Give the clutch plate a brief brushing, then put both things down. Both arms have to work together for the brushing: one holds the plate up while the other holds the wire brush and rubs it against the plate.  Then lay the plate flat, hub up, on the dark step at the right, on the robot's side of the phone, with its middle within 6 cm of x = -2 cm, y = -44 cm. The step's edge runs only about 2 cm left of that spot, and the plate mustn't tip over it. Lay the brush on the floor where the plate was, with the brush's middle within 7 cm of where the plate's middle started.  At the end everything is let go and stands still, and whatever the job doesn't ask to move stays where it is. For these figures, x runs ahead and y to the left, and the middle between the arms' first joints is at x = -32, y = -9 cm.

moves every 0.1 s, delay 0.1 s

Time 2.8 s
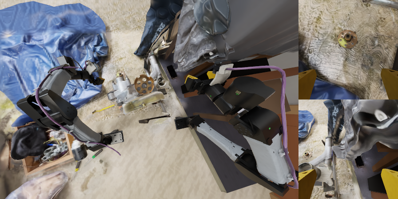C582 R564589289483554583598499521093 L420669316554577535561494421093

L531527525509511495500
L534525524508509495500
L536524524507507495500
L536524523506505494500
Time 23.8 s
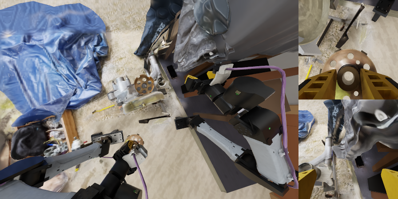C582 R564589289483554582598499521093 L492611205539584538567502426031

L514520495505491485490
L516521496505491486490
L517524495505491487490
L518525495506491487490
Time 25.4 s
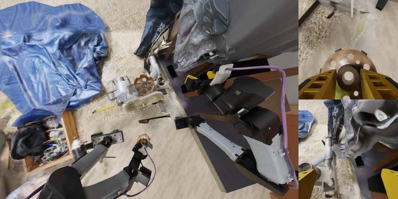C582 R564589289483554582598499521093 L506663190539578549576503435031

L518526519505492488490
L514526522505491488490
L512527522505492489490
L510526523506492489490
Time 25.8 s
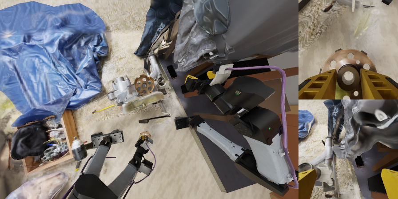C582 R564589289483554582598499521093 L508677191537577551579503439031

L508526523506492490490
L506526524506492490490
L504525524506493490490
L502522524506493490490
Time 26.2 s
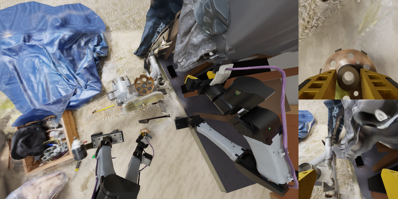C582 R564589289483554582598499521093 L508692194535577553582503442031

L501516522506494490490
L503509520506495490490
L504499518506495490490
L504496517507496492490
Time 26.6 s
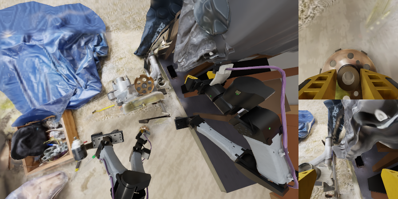C582 R564589289483554582598499521093 L507703197535577554583502444031

L502496517507496493490
L500497518507496494490
L500496518507496495490
L502494517507496494490
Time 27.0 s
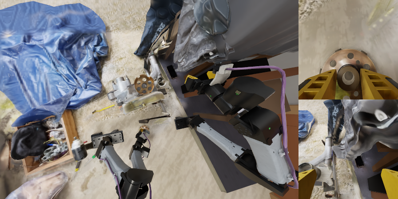C582 R564589289483554582598499521093 L506706197536576554583500445031

L502494516507496495490
L502495516508496495490
L503494516508496495490
L504490515507496494490
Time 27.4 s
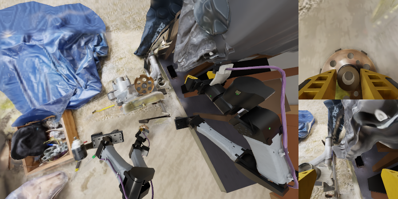C582 R564589289483554582598499521093 L506709198536576554584500445031

L503489514506497495490
L503488513506497496490
L502488513506497496490
L501489513506497497490
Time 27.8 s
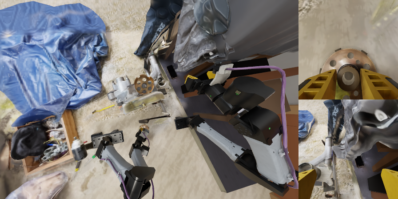C582 R564589289483554582598499521093 L506710198537575555584499446031

L501488513506497496490
L501489513506497497490
L502490510505498497490
L501492506504499498490
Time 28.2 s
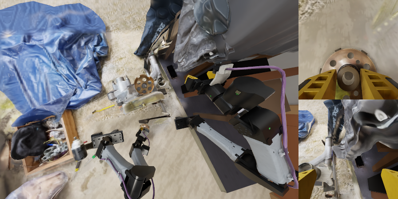C582 R564589289483554582598499521093 L507709200537573557585498448031

L500493503
L501495501
L502496499
L504497498
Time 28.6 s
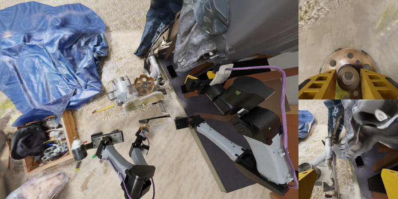C582 R564589289483554582598499521093 L506708202537571560586500448031

L504497497
L502498498
hold
hold
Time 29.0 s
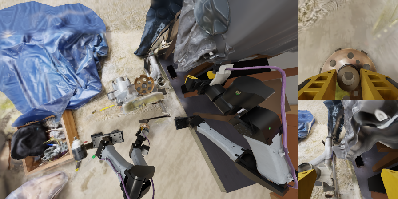C582 R564589289483554582598499521093 L507707202538571560586498448031

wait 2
L499504499
L500507499
L500509500
L499511500
L497512501
L496513501
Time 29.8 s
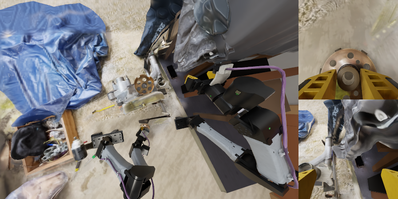C582 R564589289483554582598499521093 L508707202539570560585497448031

L495512501500500502517
L496511500500500502517
L497510500500500502515
L495511500500500503500
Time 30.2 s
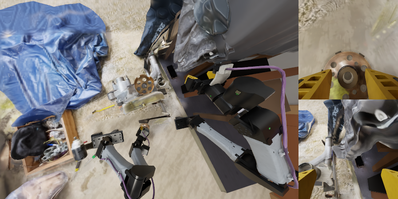C582 R564589289483554582598499521093 L508707202539570560586497448046

L495511500499500503500
L496508500
L498498496499500502540
L500490492498500501540
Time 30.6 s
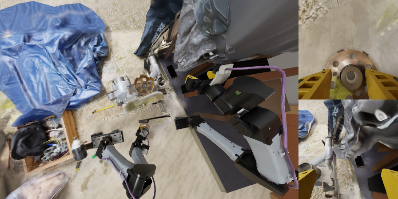C582 R564589289483554582598499521093 L507709202538570561586499448055

L500478488498501502528
L501466484497501502508
L500456482496502503500
L492455485496502506500
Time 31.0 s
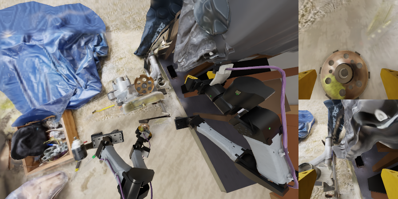C582 R564589289483554582598499521093 L510703199540570559585497447092

L481458491497503512500
L475460494497504516500
L471461496496506518500
L469461497494508520500
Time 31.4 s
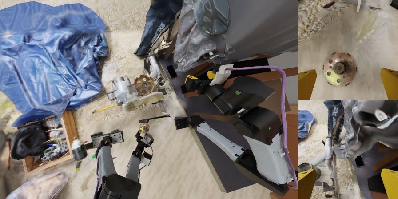C582 R564589289483554582598499521093 L511687195540573556583497445092

L465463500494511522500
L462465503493513524500
L459467507492516525500
L457468508491518525500
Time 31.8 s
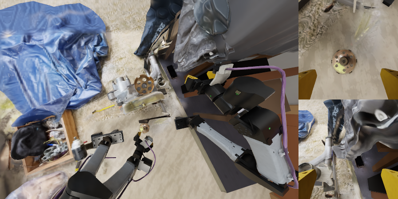C582 R564589289483554582598499521093 L507673194537580547578501437092

R499502492498500499500 L455469506490521524500
R498504485497500498500 L454470504489523523500
R496509473493499496500 L454471504488523521500
R498511465491500496500 L456470504488523518500
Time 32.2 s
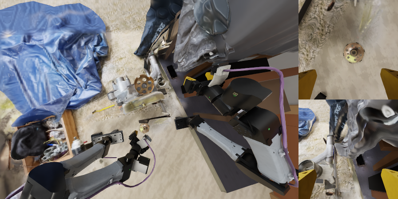C582 R562591287481556581597498524093 L498661198531588536566507425092

R499513460489500495500 L459469505488522515500
R500514459489500495500 L462467504488521512500
R501517460488501494500 L462468505489520510500
R501520461487501492500 L462468505489519508500
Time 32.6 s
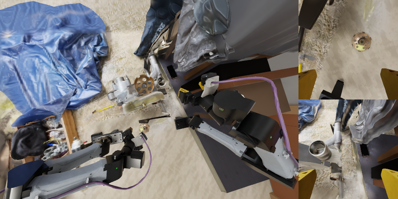C582 R556596275478566572595497532093 L488651204526593525554508416092

R501520463486501491500 L462469505490517507500
R500521464487501490500 L464469505491515505500
R498522465488502490500 L466468504492514503500
R497522465489502490500 L467468504492512502500
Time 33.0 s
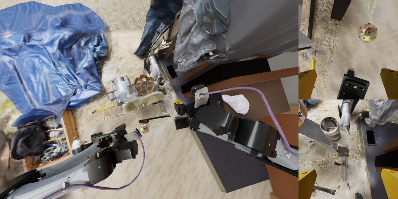C582 R552602262477576560592496539093 L478642211521596519547507412092

R496520467492504491500 L468468504493510501500
R495518469494504492500 L470469503494509500500
R494517470496505494500 L471470502495509499500
R493517472498506494500 L472471502495508498500
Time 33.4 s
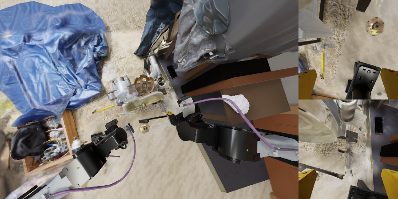C582 R545610250481584550589494544093 L468633219517597518547508412092

R493518472500506495500 L473475502496507497500
R494519473501506495500 L475479502496508496500
R496520473502506495500 L477485502497508496500
R498522474503506495500 L479489505497509495500
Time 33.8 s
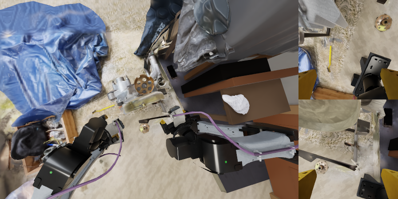C582 R538616238482587546589495546093 L456626225515597519551509414092

R499524474504506495500 L480496508498509495500
R499525474505506496500 L480500511499509494500
R498525474505505498500 L481506513500509494500
R496526475506505499500 L481510515502509493500
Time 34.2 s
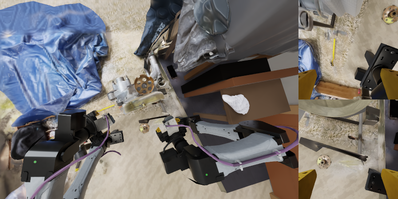C582 R535623226485588545589492545093 L444627230512598515552507415092

R496526476506505500500 L483516515503509493500
R495527476506504500500 L483522515504509493500
R495529477506504501500 L485527512504509493500
R494530478506503501500 L485529512505508493500
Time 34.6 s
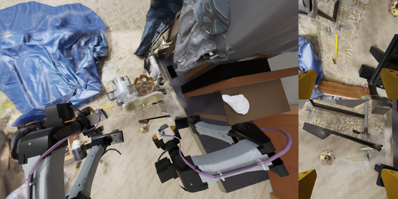C582 R531632215485588545589493544093 L434633234512599512550504414092

R494532480506503501500 L485531511505507493500
R493532482506502501500 L485531510506506493500
R491534484505501501500 L485531509506506493500
R490535486505501501500 L485532509506506494500
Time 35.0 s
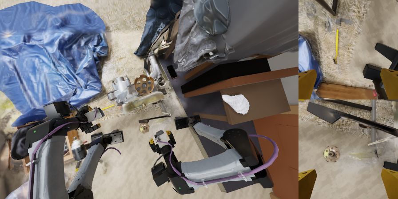C582 R527642205483587546590495544093 L425644235514599509548502413092

R488536488504500501500 L485532508506506495500
R487537489504500501500 L486533508506505495500
R486538492504499501500 L486534509506505496500
R484539494504499500500 L487535510505505497500
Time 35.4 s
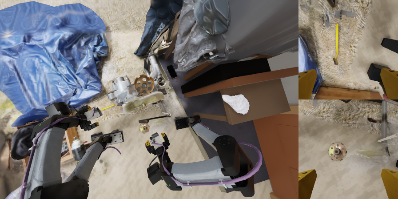C582 R522653199481588544590497544093 L418656236515599508546500411092

R483539497503498500500 L488536513505505498500
R483539499503498500500 L488536516504504500500
R482539501503497500500 L490536520503504502500
R483541503503497499500 L491536523502503503500
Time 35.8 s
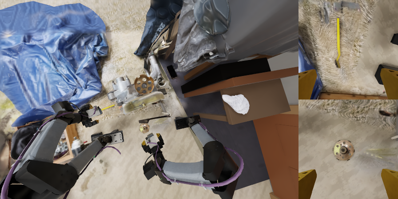C582 R515666194478588542589501545093 L412669239515599506543499410092

R484543506504498499500 L495536523502503503500
R484543507503498499500 L498537524502503503500
R485543508503497499500 L499537523503502503500
R486543509503497499500 L499538521503500503500
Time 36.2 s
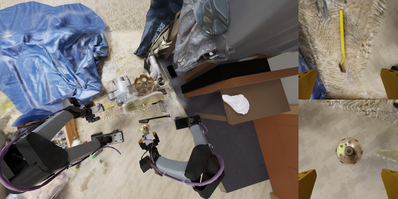C582 R510679194476588541589502546093 L410682244511599503538498408092

R491530508503498499500 L500524517504499501500
R494528509504498499500 L501521514504498500500
R495525509504498499500 L502519512504498500500
R497528511504498498500 L505523510503499499500
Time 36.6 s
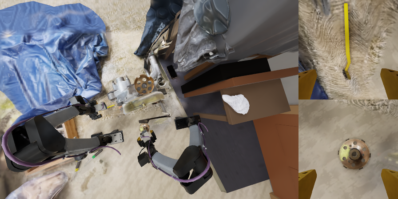C582 R506689194474588540588505547093 L408692247507600503537500407092

R500523512505499497500 L507517507502499498500
R501519512505499497500 L507513507503499498500
R502516512505499497500 L507510505503499497500
R502516513505499497500 L509511503502499496500
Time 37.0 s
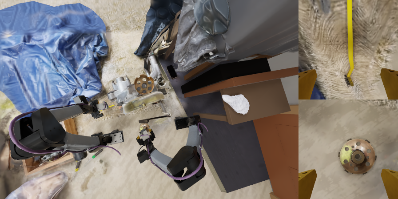C582 R504695194473588539588506547093 L408698249505600504537502407092

R504516514505499496500 L510511501501499496500
R505516514505499496500 L510510500501499496500
R506515513505499495500 L510509500501499496500
R507516513506499495500 L511509500500499496500
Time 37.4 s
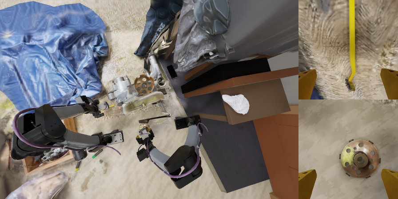C582 R503698195472588538588507548093 L408701249504600505537503407092

R508515513506499495500 L511508499500499495500
R507512512505499495500 L511505499500499495500
R506508512505499496500 L510502500501499495500
R507506512505500496500 L509500500501498496500
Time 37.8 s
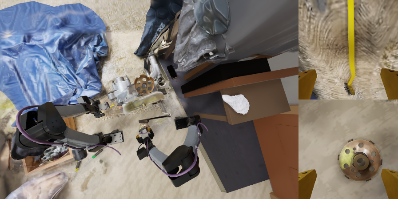C582 R503700196472588538587507548093 L408704249504600505537503407092

R508506512506500495500 L510500500501499496500
R509507512506500495500 L510500498500499495500
R509507512506500495500 L511500498500499495500
R509505511506500495500 L511500497499499495500
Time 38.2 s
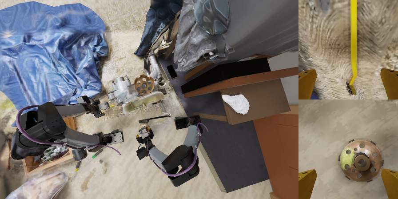C582 R503701196472588539587507548093 L408704250504600506537504407092

R507502509505499496500 L510500497499499495500
R505500507504499497500 L509500497499499496500
R503499505503500498500 L507500496499500496500
R502500503 L506500495499500497500
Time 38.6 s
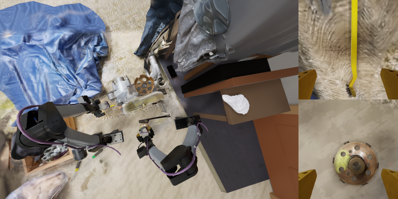C582 R504702198474587542587503549093 L409704250505600506538504408092

R502500501 L504500496
L502500497
hold
hold
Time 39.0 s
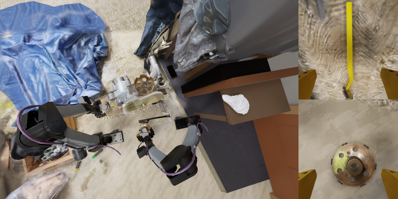C582 R505702199475587543587501549093 L411704249508600505538502408092

hold
R503508503 L499508500500500501478
R506516506 L499516499500500501478
R506523508 L499523499500500501488
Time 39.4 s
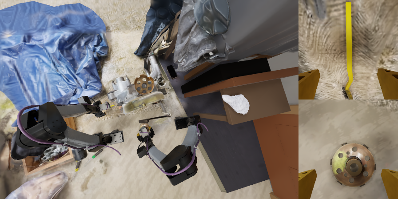C582 R505703199476587543587500549093 L411705248509600504538501407077

R504525509 L497525503
R499521506498500502500 L493520509504500503500
R495515503497499503500 L491515514505500504500
R494508500497499504500 L489508516506500504500
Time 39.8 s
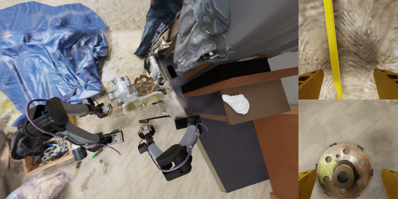C582 R508710202478587545588497547093 L413712244511599500538495408071

R494504498497499503500 L488504518506500505500
R496503498498499503500 L489502517506500504500
R498502498 L490502515505500504500
R498502499498499502460 L491502514505500504460
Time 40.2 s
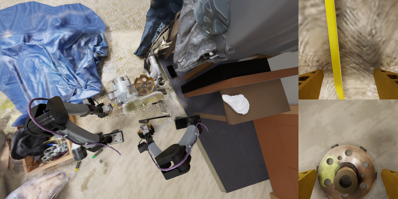C582 R507711202477587544588499548093 L413713245510599501538497408071

R498502499498499502460 L491501513504500503460
R499502499499499501460 L492501511504500503460
R499501499499499501460 L494500508502500502468
R499501499499500500460 L498501502501500501478
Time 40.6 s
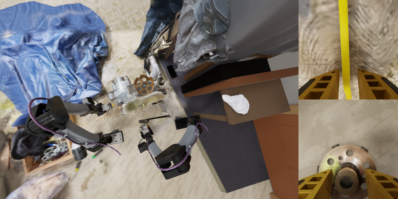C582 R506711202475587543588501548038 L411713248508600505538501407016

R501501500500500499469 L499501500500500501491
R501501500500500499469 L499501500500500501491
R501501500500500499469 L499500500500500501491
R501495499 L498488501
R500489498 L498476501
R500483498500500500490 L498461500500502502491
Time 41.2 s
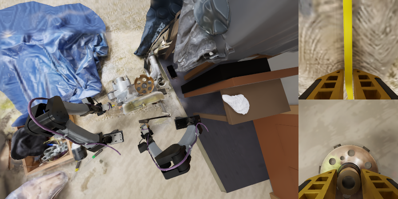C582 R506711202475587543588502548031 L411713248508600505538502408010

R501476497 L500449497499504502491
R500471496 L503447491497505502491
R498459493499500502490 L510444479494510502491
R494449488498500505490 L515442467491513502491
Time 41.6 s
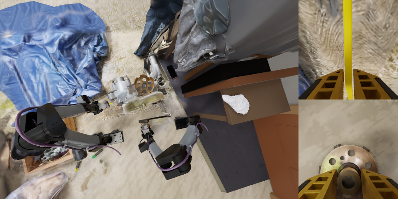C582 R508710203477587544588499548031 L408700252504599510536508407010

R494442486498501508490 L520440457490518504491
R495440485498502509490 L521441453489521505491
R499442484498502510490 L524447449488524506491
R502443485499503511490 L526452449487525507491
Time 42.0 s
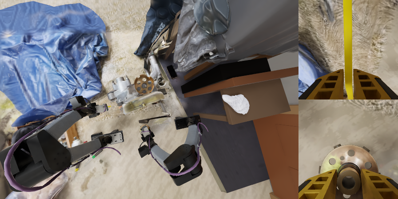C582 R507697200472587541587505549031 L412681247499600509521510403010

R503443485499504514490 L529455454487526509491
R502443485499505516490 L531456459488525510491
R501442487499506518490 L532455465490524511491
R500442488498506519490 L531453469491522512491
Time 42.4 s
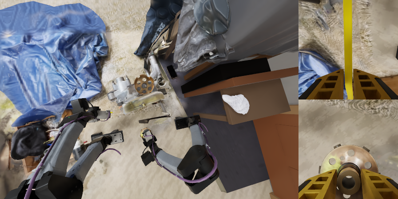C582 R508685195465585539587514548031 L421665241491599508494508400010

R500441491497507520490 L531449474495520513491
R500441493496506520490 L529445481500517513491
R499440495495506520490 L527446480503514512491
R498439497495506520490 L523448477505512511491
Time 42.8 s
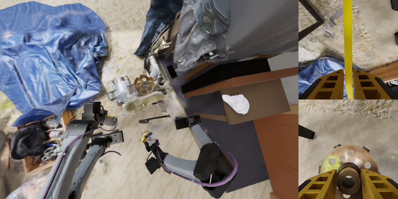C582 R509673192455581537585527544031 L435651239484598514465507407010

R498438499494506520490 L520454473505510509491
R499438501494506520490 L517457472506510508491
R500438504493506520490 L514463472507510507491
R501439506493506520490 L512468473508510506491
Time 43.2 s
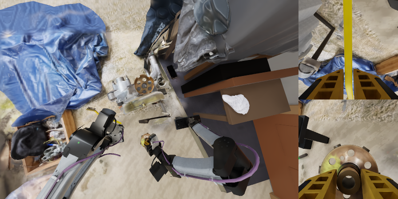C582 R510659192445576534582542539031 L448637234483595524446511417010

R501440508493506520490 L510474474508510505491
R501440510493506520490 L509477476509510504491
R501441512492506520490 L509482478509510503491
R500442515492507520490 L510486480509510502491
